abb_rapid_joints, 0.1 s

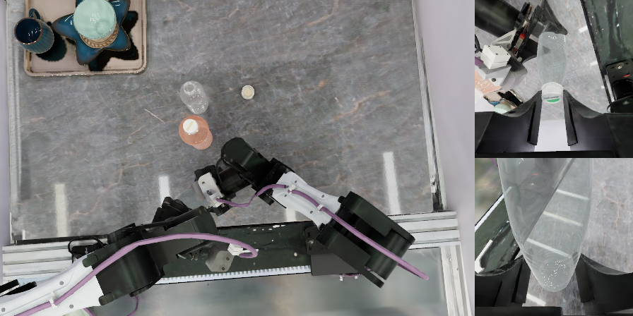R joints 49 101 39 25 -61 -32, 133 57 72, -40 87 -29, 91 41 -1, 61. L joints -70 79 84 -81 -2 49, 115 84 222, 11 -22 -97, -86 46 -20, 31. Camera 171 -45 931, 6 0 -100, -8 -100 -1
T_ROB_R: MoveAbsJ [48.7,100.6,38.9,24.8,-60.8,-32.4], vmax, fine, tool0;
T_ROB_R: g_MoveTo 61.4;
T_ROB_L: MoveAbsJ [-69.6,79.4,83.9,-80.6,-1.6,49.5], vmax, fine, tool0;
T_ROB_L: g_MoveTo 30.7;

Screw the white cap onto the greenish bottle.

T_ROB_R: MoveAbsJ [48.7,100.6,38.9,24.8,-60.9,-32.4], vmax, fine, tool0;
T_ROB_R: g_MoveTo 20.8;
T_ROB_L: MoveAbsJ [-69.6,79.5,83.9,-80.6,-1.5,49.4], vmax, fine, tool0;
T_ROB_L: g_MoveTo 46.1;
